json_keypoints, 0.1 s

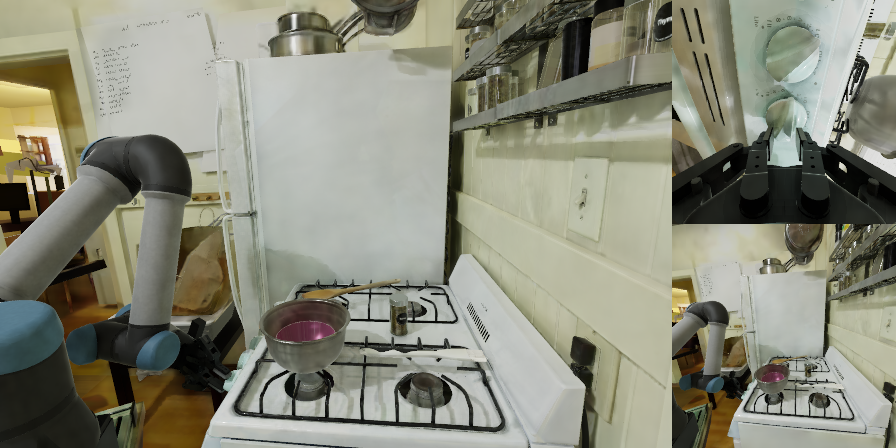R 226 198 -49, 77 -53 -35, 39 -4 92, 26. Camera 372 -487 429, 18 96 -21, 98 -19 -4
{"arm": {"points": [133.3, 261.5, -6.7, 217.0, 198.8, -69.9, 234.9, 196.8, -27.5]}}

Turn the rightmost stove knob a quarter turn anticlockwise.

{"arm": {"points": [131.6, 261.8, -9.3, 217.0, 196.2, -67.1, 236.3, 201.0, -25.7]}}
